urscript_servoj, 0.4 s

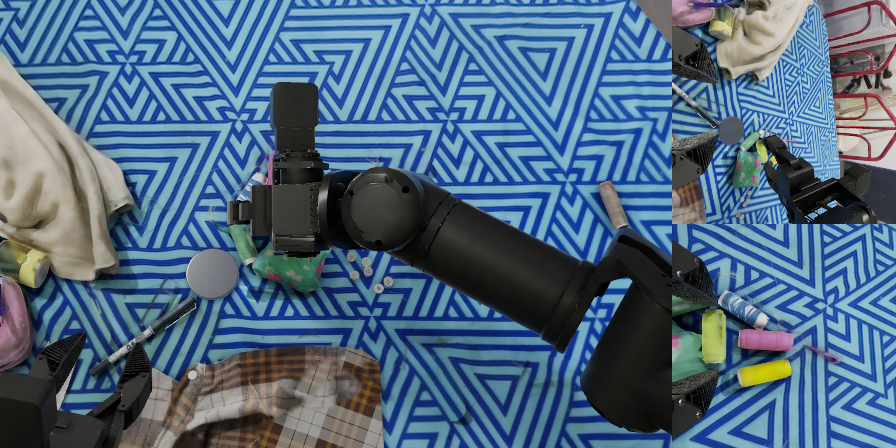R joints -55 0 59 -52 -106 27 -63, 564 50 25, 35 6 -93, -21 -97 -14, 64. L joints 16 15 15 -150 -7 73 -44, 413 248 184, 74 -35 -57, -42 -91 0, 50. Camera 160 86 1098, 33 -9 -94, -27 -96 0
servoj([-0.9563, -0.0037, 1.0348, -0.9154, -1.8451, 0.4783, -1.0948]) # right
rq_move(78) # right
servoj([0.2766, 0.2565, 0.2547, -2.6206, -0.1302, 1.2656, -0.7762]) # left
rq_move(117) # left

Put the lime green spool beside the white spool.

servoj([-1.0092, -0.0024, 1.1654, -0.8639, -1.9350, 0.4169, -1.0488]) # right
rq_move(100) # right
rq_move(116) # left
